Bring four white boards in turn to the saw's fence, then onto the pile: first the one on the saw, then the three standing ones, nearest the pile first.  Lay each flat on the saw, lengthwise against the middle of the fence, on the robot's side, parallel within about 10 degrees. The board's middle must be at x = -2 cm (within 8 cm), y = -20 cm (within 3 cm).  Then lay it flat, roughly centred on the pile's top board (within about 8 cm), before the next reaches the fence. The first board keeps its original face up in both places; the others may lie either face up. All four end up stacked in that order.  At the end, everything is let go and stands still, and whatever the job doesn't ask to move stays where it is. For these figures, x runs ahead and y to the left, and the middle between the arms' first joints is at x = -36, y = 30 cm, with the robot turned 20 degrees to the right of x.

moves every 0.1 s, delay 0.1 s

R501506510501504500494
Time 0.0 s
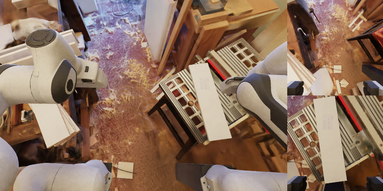C568 R594652314501600501600499499079e591566199 L442651319502600501600498497078e437566204

R502512519501509499495
R505525537502518498490
R507537551502525498492
R509547563501529497483
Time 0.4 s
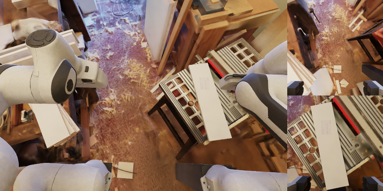C568 R594653319501600506599499489061e590565203 L442651319502600501600498497078e437566204

R510552570500531497500
R510554574500531497483
R511554576500531497500
R511553576501532497483
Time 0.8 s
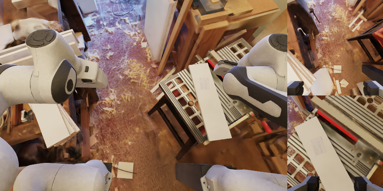C568 R596665337506599510592498460039e589560227 L442651319502600501600498497078e437566204

R510552575501532498495
R510552575502532498483
R510551575503531498500
R510551574503531497486
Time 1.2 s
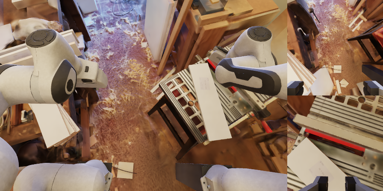C568 R598678356512599510574498433016e592563254 L442651319502600501600498497078e437566204

R511551573504531497500
R510545563503526497489
R508539554503522498500
R505527536502514498500
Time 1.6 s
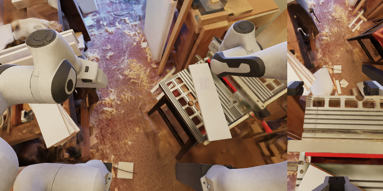C568 R600690375516598509551500414000e596571274 L442651319502600501600498497078e437566204

R503516522501508498500
R503508511500503497500
R502504505500502497500
R502503503500502497500
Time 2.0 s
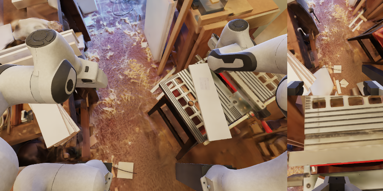C568 R601695381517598509544501410000e596576282 L442651319502600501600498497078e437566204

R502504502
R502504502
R501504502
R501503502
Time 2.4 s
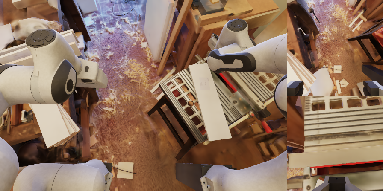C568 R601695381519598509543500410000e595577282 L442651319502600501600498497078e437566204

R501503501
hold
hold
hold
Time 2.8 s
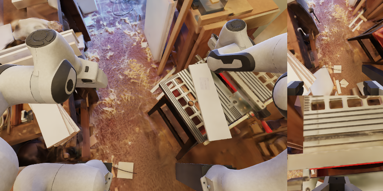C568 R601696382520598509542500409000e595577283 L442651319502600501600498497078e437566204

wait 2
R499505500
R499512500
R499525500
R499535500
R500540502
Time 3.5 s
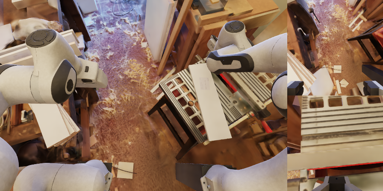C568 R601699381520598508542499409000e595579285 L442651319502600501600498497078e437566204

R500541502
R500534504
R499527504
R496515505
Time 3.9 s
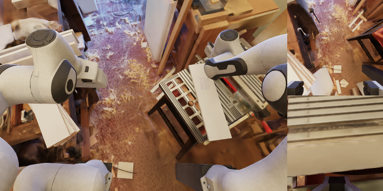C568 R602710381520598507542498409000e595584290 L442651319502600501600498497078e437566204

R494506504
R490498503
R487493501
R483493500
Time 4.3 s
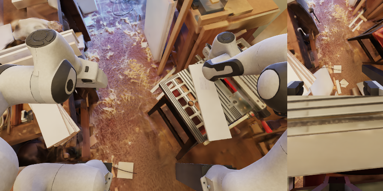C568 R600713381520598508542498409000e594586292 L442651319502600501600498497078e437566204

R480493498
R476493497
R473493496
R470493496
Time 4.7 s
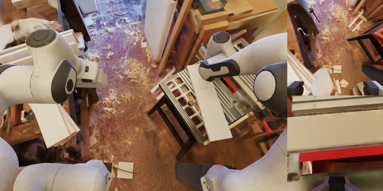C568 R594713382520598509542499409000e592586292 L442651319502600501600498497078e437566204

R468494495
R468494495
R468494494500499500500
R468494493
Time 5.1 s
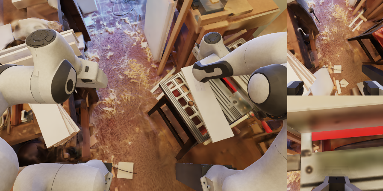C568 R584713381520598509543500410000e588586292 L442651319502600501600498497078e437566204

R468494492
R467494491
R467494490499499501500
R467494489499497501500
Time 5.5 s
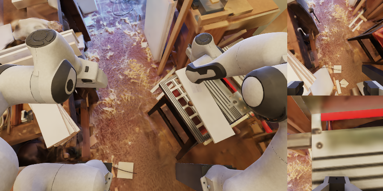C568 R575713380520598509543500410000e584586292 L442651319502600501600498497078e437566204

R467494488499496501500
R467494486500495501500
R467494484500493501500
R466494482500492501500 L507505502500500495500
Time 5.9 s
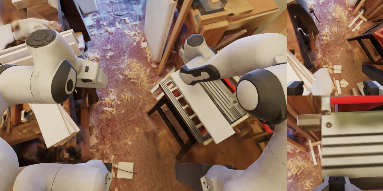C568 R566713379520598510547500412000e580586291 L442651319502600501600498497078e437566204

R467494480499491501500 L513509505499499491500
R469495478499491501500 L525518509498498482500
R471495477499491501500 L533527512497498475500
R474495476499491501500 L538535515496498471500
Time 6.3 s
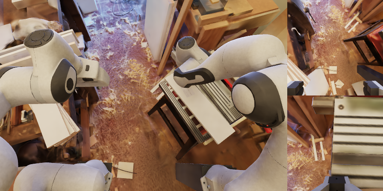C568 R556713377519597512555499416000e577585290 L446652320512599502599488498078e436565206

R476494475499491502500 L540539517495498470500
R478494474499492502500 L540540517494498470495
R479494474499492502500 L540540518494497470495
R480494474500492502500 L540539519495497470500
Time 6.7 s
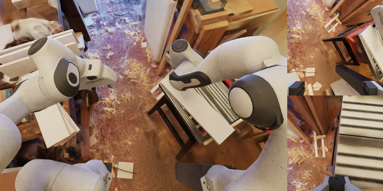C568 R549713373519597513561499421000e575585289 L459661324543590499590457501072e431562218

R480495474500491502500 L539537521495497471500
R480495474500492502500 L538536522496497472500
R480495474499492502500 L538536524496497472500
R483495476499493503500 L538538522497496472500
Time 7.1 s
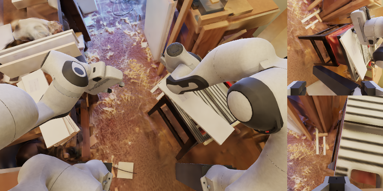C568 R543713370518597514566498425000e573584288 L471670328570572499572431506071e431560235

R486494478499494503500 L537540522498495473500
R494492483499495503500 L535544520500493475496
R500490488500496502500 L533547518501490477500
R506479493500497502500 L531550516503487479500
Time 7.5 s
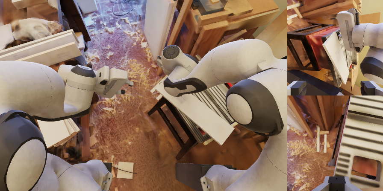C568 R539713367517597514569499427000e572584287 L483679332587549504548413511068e439562255

R510468497500497502500 L531552513504485481500
R516450493499498503514 L531554510505482483500
R522437487498499503506 L531556508506480485500
R529428470496502505519 L531554507506480487500
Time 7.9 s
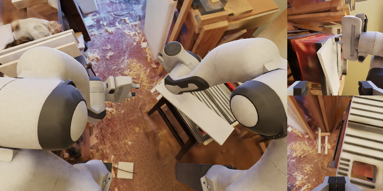C568 R541707370517597516569500427005e574581284 L492692335593529522527405513065e450569273

R534425455494504507511 L530552507506480488500
R539424441493505508529 L530543509506484490500
R543425433493506509515 L530535511506487492500
R544427429494506509527 L525525513505491494500
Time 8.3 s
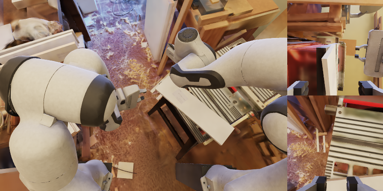C568 R549686364513599510564499423031e581570269 L502705335590517541513401511065e460579286

R545429427495507509516 L521517513504493495500
R544431427495507509527 L512511510503495497500
R543433429496507509516 L506507507502496498500
R537443438497505508519 L501505504502497499500
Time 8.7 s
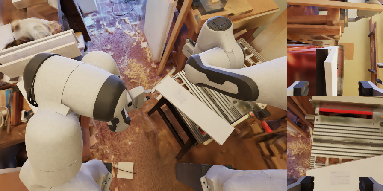C568 R562665348508600503556498417065e587561245 L508709338588512546509401509065e464585291

R531454446498504508508 L500505503502498499500
R519474461499502506506 L500505503
R510491473499500505500 L500505502
R504502483499498505500 L500505502
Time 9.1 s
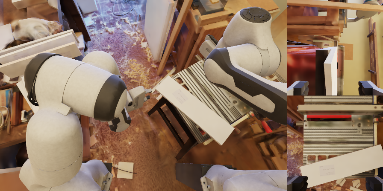C568 R571650336504600500550498414077e591560225 L508709338588511547508401508065e464585291

R501507487499498504500 L500505501
R501506489499497504500 L500503501
R501505490500498504500 L500501501
R501503492500498504500
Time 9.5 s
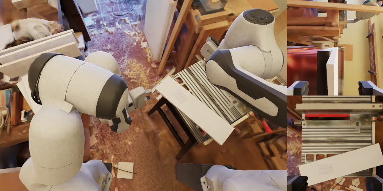C568 R571650334503600499551498414077e591560223 L508711338587510548508401507065e464587292

R501501494501498502500
R500499496
R499498497
R498498498
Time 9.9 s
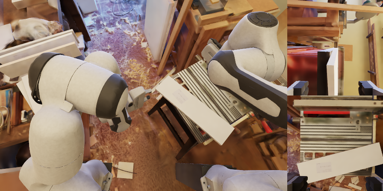C568 R572651333500600499552499415077e591560222 L508711339587510548508401507065e464587293

hold
hold
R500501502
R500501502
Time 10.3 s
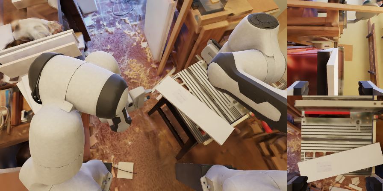C568 R571650332501600500552500415077e591560220 L508711339587510548507401507065e464587293

R500501502
R500501502
R500501502
R500501502
R500501502
R500501502 L506499502
R500501502 L512500504500499500500
R500501502 L521501508
R500501502 L528503511500498501500
R500501502 L531505513
R500501502 L532506514
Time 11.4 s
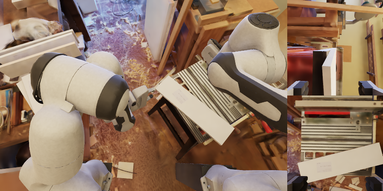C568 R572651332501600500552500415077e591560220 L513710341586508550506400507065e465587292

R500501502 L529507515
L526508516
L520510513
L515511511
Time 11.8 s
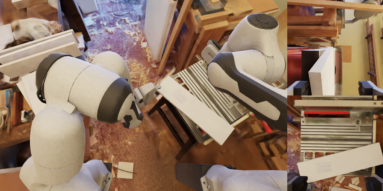C568 R572651332501600500552499415077e591560221 L521708344586508550507400505065e467587291

R500498501 L510513507497500501500
R500498501 L506513504497499501500
L505513503497500501460
L505512502497500501460
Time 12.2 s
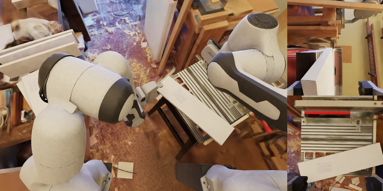C568 R572651333501600500552500415077e590560221 L523709346586509551507400505059e468588292

L505510502497500500460
L506508503497500500469
L505506503498500500485
L504504503499500500485
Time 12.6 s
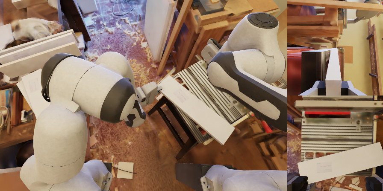C568 R572651333501600500552500415077e590560221 L524711346586510551507401507015e469589292

L502502502500500500485
L499498502
L496494503499500500490
L494488504498500499490e489491498
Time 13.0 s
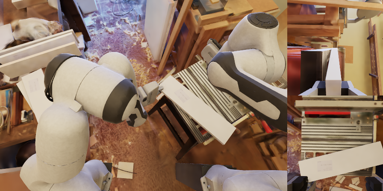C568 R572651333501600500552500415077e590560221 L525711346586510550507401508015e470590293

L492482506497500498490e485487496
L491479506497500497490
L490477505496500496490
L491477502497501496490
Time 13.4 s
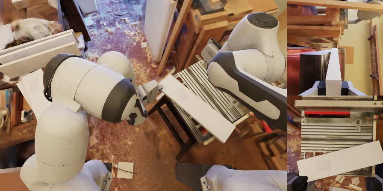C568 R572651333501600500552499415077e590560221 L524711348585511551507401509015e469590292

L494478500497502495490
L496479498498502495490
L497479496498502495490
L497479496498503495490
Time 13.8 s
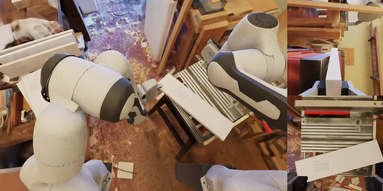C568 R572651333501600500552499415077e590560221 L523711349585512552508401509015e468589292

L497479496498503495490
L497481496498502496490
L496485496499501497490
L497491495
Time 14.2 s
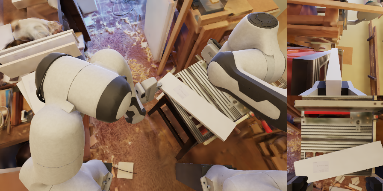C568 R572651333501600500552499415077e590560221 L523707350586510550505401511015e466587292

L499497495
L500501497
L501503499
L501503501
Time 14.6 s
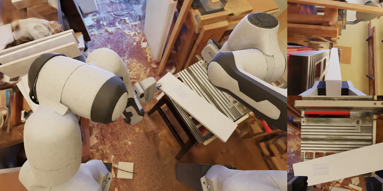C568 R572651333501600500552499415077e590560221 L522705348586509550504401511015e465585290

L501502502
L501502502
L501502502
L501502502
L501503502
L501503502
L501503502
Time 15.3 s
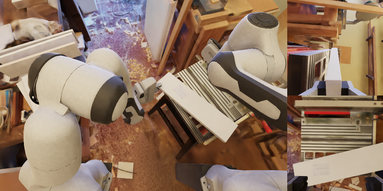C568 R572651333501600500552499415077e590560221 L522705348586509550504401511015e465585290

L501503502
L500502508
L499501514500501500490
L499499526500503501490
L498497536499505501490
L500496547498505502490
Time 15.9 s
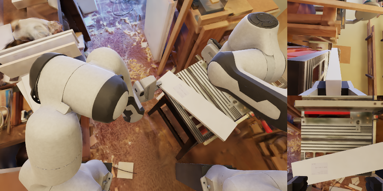C568 R572651333501600500552499415077e590560221 L522704351587508548504401510015e465586291

L503496554498506502490
L510497557498506503490
L516499557498506503490
L524501554497506503490
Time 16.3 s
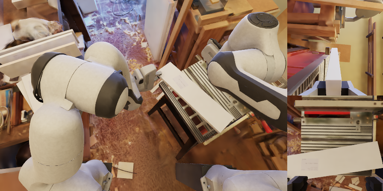C568 R572651333501600500552499415077e590560221 L523701366590509542505401510015e465589294

L530502551497506503490
L537503547498506503490
L543503544498506503490
L549503538498506503490
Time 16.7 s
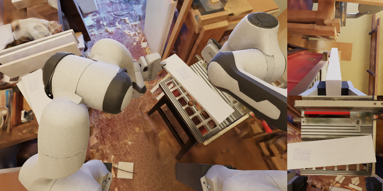C568 R572651333501600500552499415077e590560221 L530701379593511536507401511015e467595298

L552503535498506503490
L553504531498505502490
L552505529498504502490
L547506527499503502490
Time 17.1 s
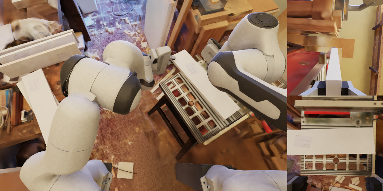C568 R572651333501600500552499415077e590560221 L544701388595512529509401511015e472603301

L544507524
L540508522499499501490
L537508520e510532508
L535508519499497499490e509531507
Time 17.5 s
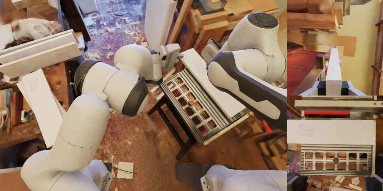C568 R572651333501600500552499415077e590560221 L555703393596513526511401510015e477612302

L533507519499496499490
L528507519499495499490
L524507519499495499490
L520507517500494499490
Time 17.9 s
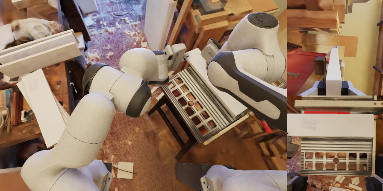C568 R572651333501600500552499415077e590560221 L563707396596513526511401510015e480619304

L518506515500494500490
L515505513500494500490
L513504511501494500490
L510502510501494499490
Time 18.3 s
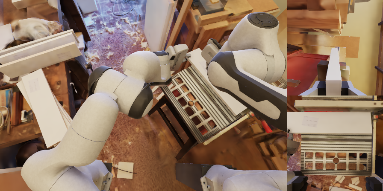C568 R572651333501600500552499415077e590560221 L567710398595514527512401509015e481625305

L508502509500494500490
L507502508500494500490
L506502507500494501490
L505502506500494501540
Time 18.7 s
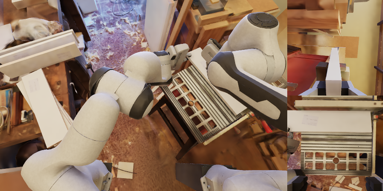C568 R572651333501600500552499415077e591560221 L568710399595513527511401508015e482626305

L505502506500494501540
L505502506500495501540
L504503504501496501519
L502504503501497502500
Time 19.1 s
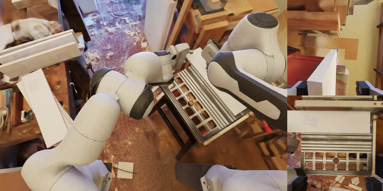C568 R572651333501600500552499415077e591560221 L569709400595512530510401509059e482627304

L500506501
L498506500
L498504499
L498502499
